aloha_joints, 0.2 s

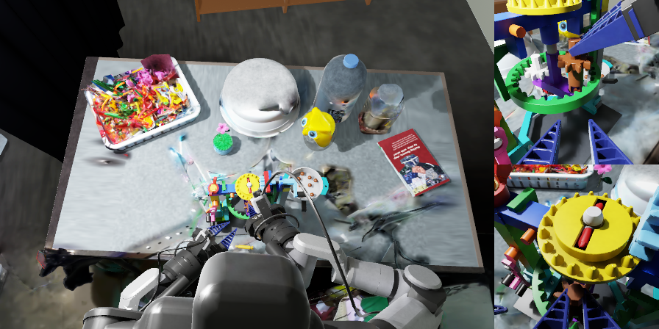R joints -39 -51 62 -129 -4 56 -32, 395 -29 226, 68 47 -56, 57 -82 1, 14. L joints 9 35 -38 -113 -25 3 50, 333 30 184, 73 -64 -23, -66 -75 0, 29. Camera 39 -12 1326, 40 0 -91, 5 -100 2
[0.149, 0.605, -0.657, -1.977, -0.437, 0.048, 0.871, 0.28, -0.679, -0.898, 1.074, -2.254, -0.075, 0.973, -0.565, 0.14]

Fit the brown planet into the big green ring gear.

[0.149, 0.605, -0.657, -1.977, -0.437, 0.048, 0.871, 0.29, -0.669, -0.895, 1.083, -2.230, -0.060, 0.941, -0.568, 0.00]
